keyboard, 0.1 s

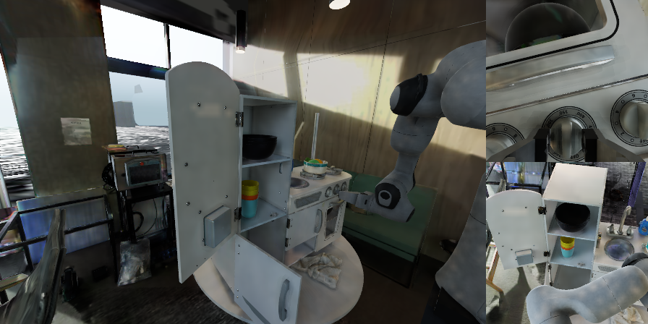R 521 360 897, -56 0 83, -81 -24 -54, 28. Camera 755, 1 23 97, 100 -2 0

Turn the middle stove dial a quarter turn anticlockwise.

-
